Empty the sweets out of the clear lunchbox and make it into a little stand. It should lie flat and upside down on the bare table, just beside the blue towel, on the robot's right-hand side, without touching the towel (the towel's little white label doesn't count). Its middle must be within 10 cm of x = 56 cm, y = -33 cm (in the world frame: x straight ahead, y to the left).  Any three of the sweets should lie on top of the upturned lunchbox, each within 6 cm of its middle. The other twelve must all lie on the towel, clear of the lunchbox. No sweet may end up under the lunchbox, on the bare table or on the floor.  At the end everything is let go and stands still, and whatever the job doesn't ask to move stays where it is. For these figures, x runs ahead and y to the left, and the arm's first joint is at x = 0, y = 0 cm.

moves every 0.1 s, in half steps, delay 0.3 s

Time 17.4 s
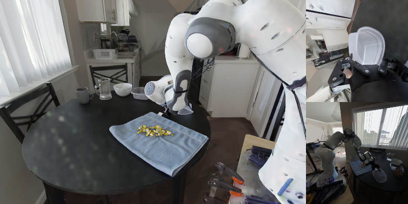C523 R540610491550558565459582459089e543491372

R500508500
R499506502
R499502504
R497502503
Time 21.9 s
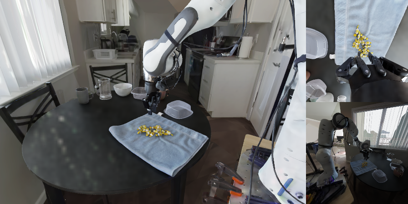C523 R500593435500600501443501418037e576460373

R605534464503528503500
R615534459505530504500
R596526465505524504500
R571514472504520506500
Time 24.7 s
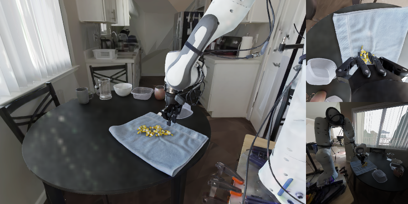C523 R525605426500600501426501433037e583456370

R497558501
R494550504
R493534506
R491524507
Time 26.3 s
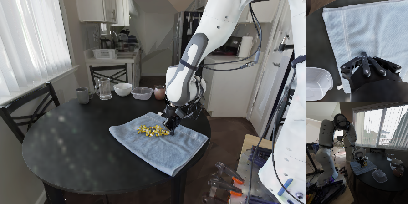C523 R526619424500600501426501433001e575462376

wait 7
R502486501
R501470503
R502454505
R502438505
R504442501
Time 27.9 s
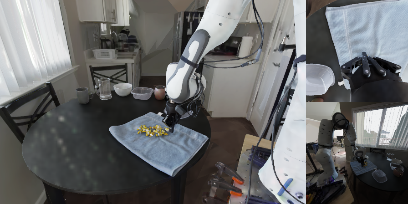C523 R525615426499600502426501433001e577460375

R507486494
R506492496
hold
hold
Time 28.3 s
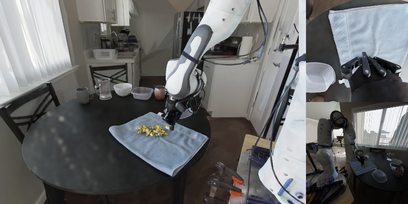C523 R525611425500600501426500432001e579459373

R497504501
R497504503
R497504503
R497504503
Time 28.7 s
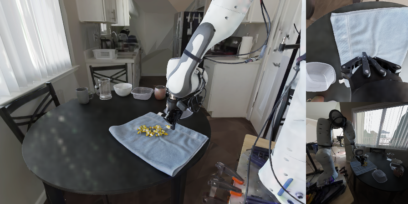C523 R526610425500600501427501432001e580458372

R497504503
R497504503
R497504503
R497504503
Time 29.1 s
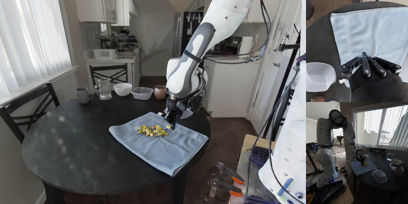C523 R526610425500600501426501432001e580458372

R497504503
R497504503
R497504503
R497502503
R495502502
R497500503
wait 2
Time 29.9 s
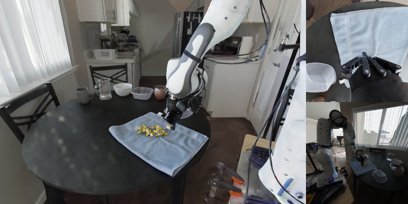C523 R526611425501600501426501433001e580458372

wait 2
R505492510
R509482521
R521462549
R535442574
R553428605
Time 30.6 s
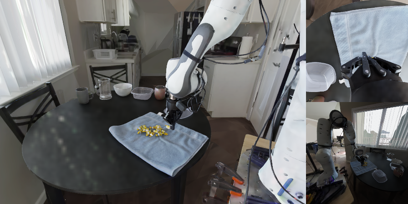C523 R526610426500600501426501433001e580458373

R565418624
R574428641496494499500
R576442650496494499500
R575462652496494500500
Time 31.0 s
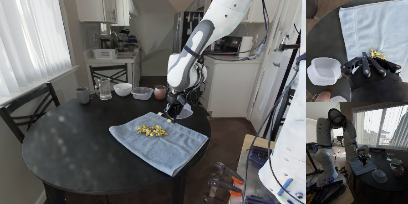C523 R530604440500600502425502434001e583457374

R571476653496494500500
R564492650494494500500
R556502647494494500500
R543514635493494502500
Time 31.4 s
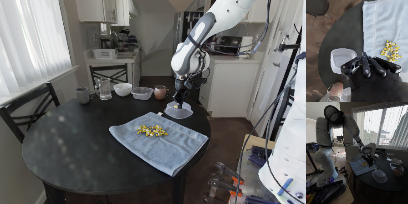C523 R543595463501600503425503434001e587458379

R537524624493494502500
R525536596492494503500
R514544572492494503500
R503548542492496503500
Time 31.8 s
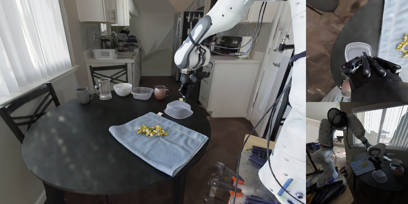C523 R553594484502600504425504434001e587464389

R494548521494496504500
R491538507494496504500
R488530502496494505500
R488516502497496507500
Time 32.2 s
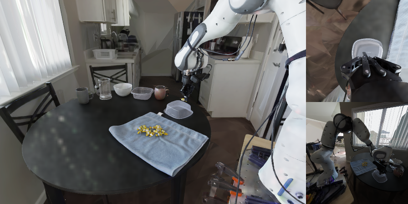C523 R556601493503600502425504434001e585470397

R488506502497496507500
R488502502499496508500
R490500503499496508500
R491502501499496508500
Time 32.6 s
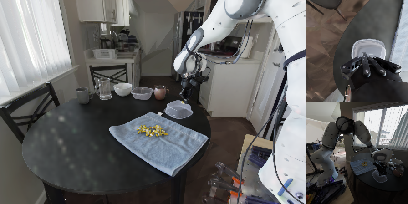C523 R556605493504600501425503434001e584472399

R491502501500496506500
R493500502498496506500
R495500502
R497500503
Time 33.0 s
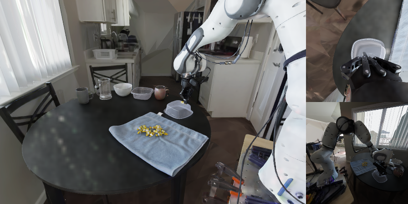C523 R555605493502600501425502433001e584473399

hold
hold
hold
hold
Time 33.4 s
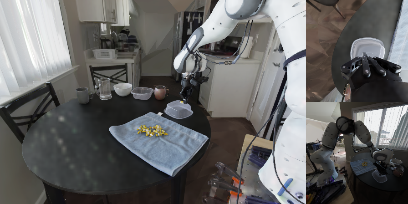C523 R555604493500600500426500432001e584473399

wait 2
R501500496500500500530
R501500496500500500530
R501500496500500500527
R501500496500500500517
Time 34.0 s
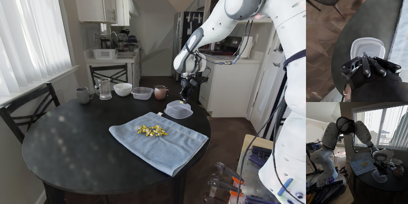C523 R554605493500600500427500432004e584473400

R501500496500500500508
hold
hold
hold
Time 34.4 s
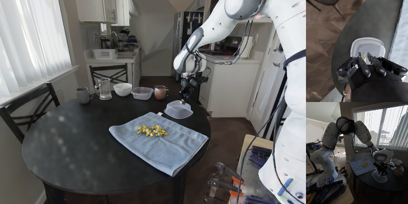C523 R554605493500600500427500432031e584473400

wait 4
R499482497
R499466497
R490450483500498500500
R483436467501496498500
R459438424499486497500
R440444386499478497500
R424460350500468496500
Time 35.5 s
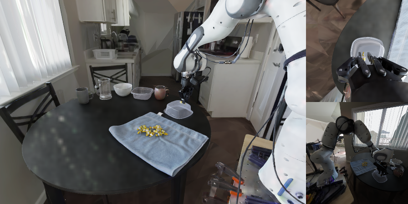C523 R554602493499600501427500432031e585471398

R416474327500462496500
R414488320501460496506
R413496322505458498506
R417504328507460498508
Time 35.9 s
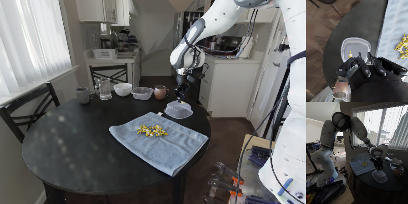C523 R541596476499600498437498423031e584465389

R418510332507462498500
R423514345507468498500
R428516360506474500500
R447512400506484500500
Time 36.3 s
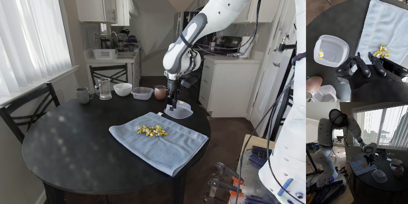C523 R528598452500600497453498412039e583460380

R464508432508490501500
R485500473508496501500
R498494495508500501500
R502490507506502500500
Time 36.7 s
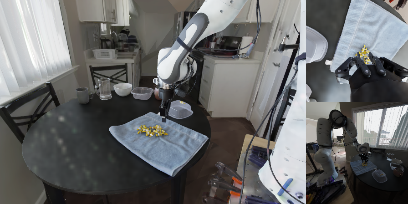C523 R515602429500600497468497405041e581458373

R503488510507502498500
R503488510507502498500
R503488510506504500500
R502490507504504500500
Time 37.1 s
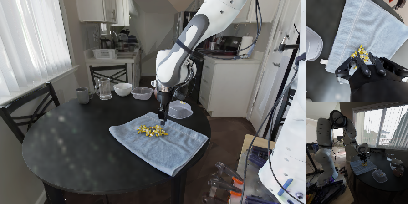C523 R515603427500600498469498405041e581458373

R503494503
R502498501
R503500499
hold
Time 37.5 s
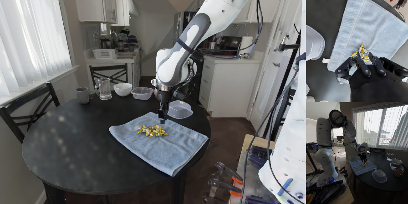C523 R515601428500600500468500405041e581458372

hold
hold
hold
hold
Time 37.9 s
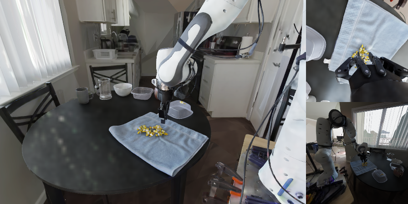C523 R515601428500600500467500406041e581457372

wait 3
R503508499500504500492
R508516497500510500492
R521538491500520500494
R531556486500528500500
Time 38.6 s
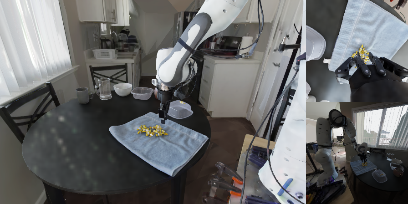C523 R515601428500600500467501406039e581457372

R532570485500530500500
R529576486498528499500
R517572490497520501500
R507566494497514501500
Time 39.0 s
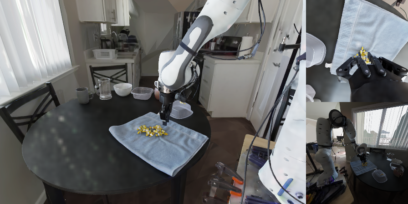C523 R519606427500600501457501410033e580458373

R498556499497508501500
R496548500
R495534502
R492522503
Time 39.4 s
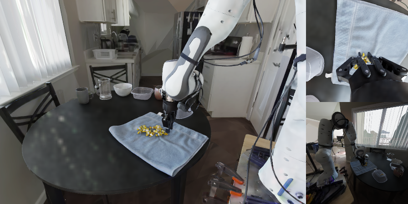C523 R522614425501600501450501413033e578460375

R490514505
R490510505
R490510505497504501468
R490510505497504501468
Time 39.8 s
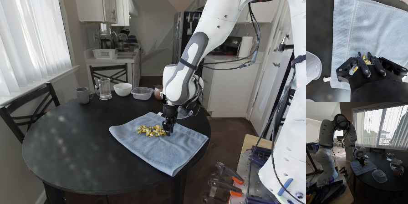C523 R523617425501600501450501414033e575462377

R490510505497502501472
R492510503498500499482
R495508502500498500492
R496504499
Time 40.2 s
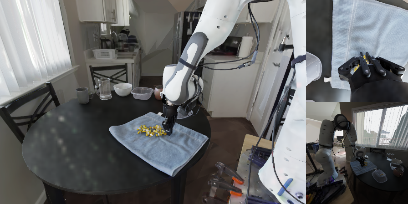C523 R522618425500600501448501415014e575462377

hold
hold
hold
hold
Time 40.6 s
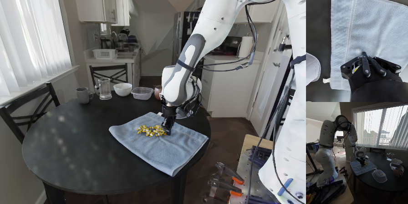C523 R521619425500600501448501415001e574464378

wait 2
R503498499
R504498500
R504498500
R504498500
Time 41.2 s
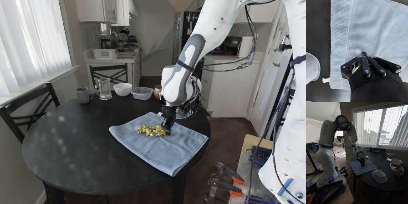C523 R521619425500600501448501414001e574463378

R504498500
R504498500
R504498500
R504498500
R503498499
R503498499
R502496501
R502496501
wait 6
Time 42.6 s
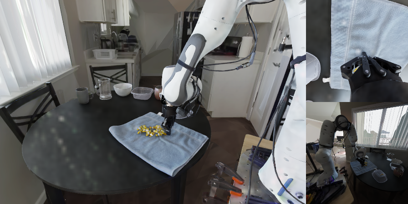C523 R521619425500600501449501414001e574463378

R502486501
R502470501
R504454501
R504444500
R508454497
R509470495
R509486495
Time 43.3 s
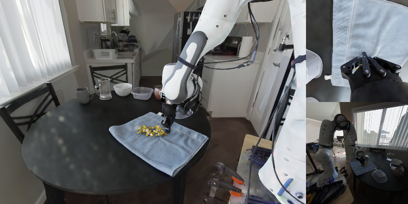C523 R521614426499600502448501414001e576461376

R509498495
R506502496
R505502498
hold
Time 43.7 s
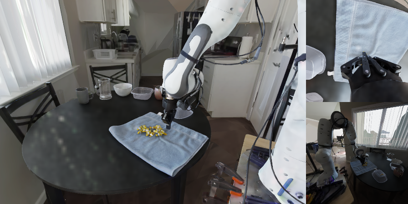C523 R521611426499600502448501414001e579459374

hold
R497498503
R497498503
R497498503
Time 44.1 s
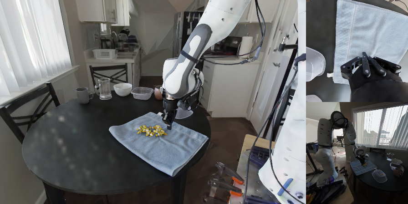C523 R522611425500600501448501414001e579459374

R497498503
R497498503
hold
hold
hold
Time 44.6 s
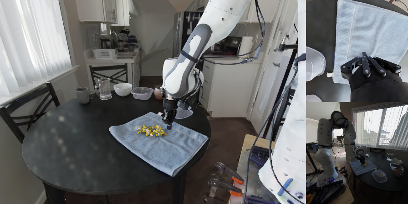C523 R522611425500600501449501414001e579459374

hold
hold
R493492502500496500514
R488484504500490500508
R474464507500476500523
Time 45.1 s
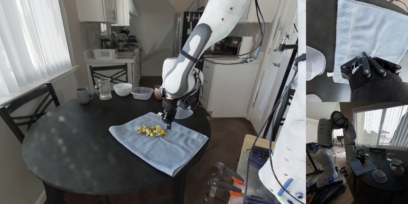C523 R522611426500600501449501414001e579459374

R461446511500464500514
R460444508499466502521
R464450505499470502511
R478470500497480501508
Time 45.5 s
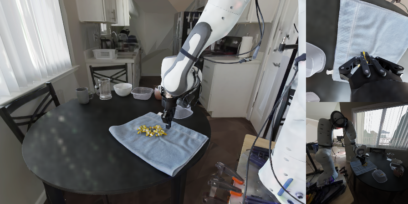C523 R519607427501600501456501410023e580458373

R488488497498488499500
R495500496498494499500
R495504496
R495504496
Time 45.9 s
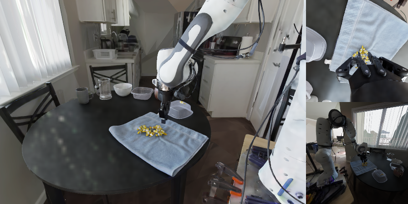C523 R515601428500600501466501406035e581457371

R495504496
R495504496
R494504498
R496504499
